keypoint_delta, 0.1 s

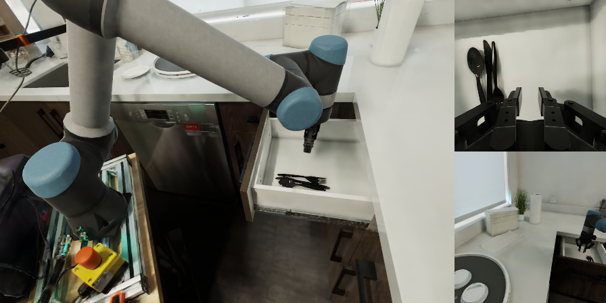R 171 479 510, -5 100 5, 39 -3 92, 23. Camera 420, -11 67 73, 99 16 0

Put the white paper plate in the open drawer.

R524449612468492487483502489
